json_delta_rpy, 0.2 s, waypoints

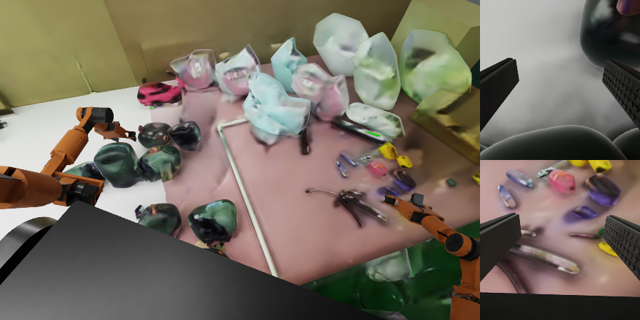R 625 -390 164, 75 1 -66, 1 -100 0, 73. L 567 780 97, 42 18 -89, 39 -92 -1, 73. Base. Head 20 53. Camera 56 21 910, 57 20 -80, 34 -94 0

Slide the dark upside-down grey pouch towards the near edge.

{"left": {"position": {"x": 1.2, "y": -1.1, "z": -11.6}, "rotation": {"roll": 0.5, "pitch": -0.9, "yaw": -0.3}}, "head": {"pan": -0.2, "tilt": 0.0}}
